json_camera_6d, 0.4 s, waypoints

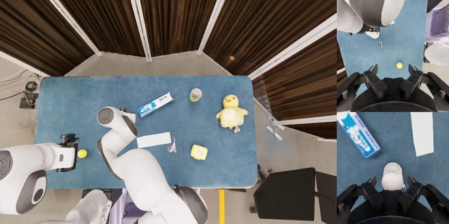R -252 57 965, -2 13 99, -6 99 -13, 85. L -400 168 711, 1 12 99, -4 99 -12, 85. Camera 1048, 1 -13 -99
{"right": {"position": [-0.252, 0.057, 0.965], "rotation": [0.998, 0.065, 0.010, -0.063, 0.990, -0.130], "gripper": 0.085}, "left": {"position": [-0.400, 0.168, 0.711], "rotation": [0.999, 0.043, -0.012, -0.044, 0.992, -0.122], "gripper": 0.085}}

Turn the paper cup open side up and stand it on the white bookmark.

{"right": {"position": [-0.250, 0.058, 0.963], "rotation": [0.998, 0.067, 0.010, -0.065, 0.990, -0.123], "gripper": 0.085}, "left": {"position": [-0.400, 0.168, 0.711], "rotation": [0.999, 0.043, -0.012, -0.044, 0.992, -0.122], "gripper": 0.085}}
